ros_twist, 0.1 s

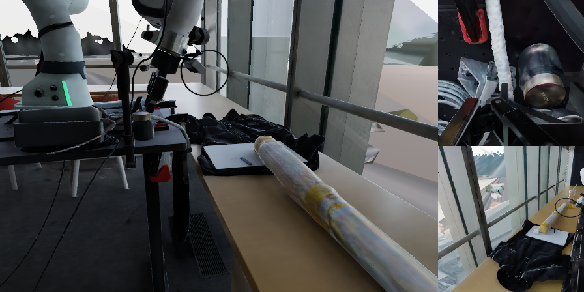R 246 -198 190, -38 -1 -92, 5 -100 -1, 67. Camera 243 -1041 357, 23 92 -32, 97 -24 1

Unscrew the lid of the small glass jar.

twist: {linear: {x: -0.025, y: 0.000, z: -0.021}, angular: {x: 0.02, y: -0.01, z: 0.03}}
gripper: {position: 0.068}
